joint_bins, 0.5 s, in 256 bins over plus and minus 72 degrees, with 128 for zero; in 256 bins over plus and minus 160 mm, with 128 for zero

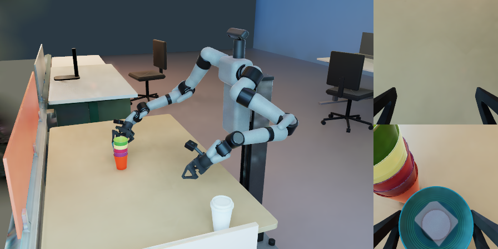R joints -20 27 -15 -67 8 15 -44, 641 -218 107, 53 54 -65, 71 -71 -1, 76. L joints 43 56 45 -128 27 26 -58, 410 340 171, 53 -53 -67, -71 -71 0, 89. Torso joints 699. Base. Camera 824 1573 863, -29 -89 -34, -95 31 0

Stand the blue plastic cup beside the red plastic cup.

127 120 130 141 120 121 128 202 128 128 128 128 128 128 128 253 128 128 128 128
